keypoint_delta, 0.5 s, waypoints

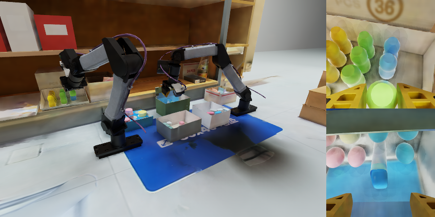R 45 325 973, -11 97 22, -87 1 -50, 53. L -466 239 828, -57 55 62, 73 -1 68, 25. Camera 449, 0 39 92, 100 0 0

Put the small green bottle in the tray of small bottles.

R502497500495500498503500503 L502500499494498497501498502
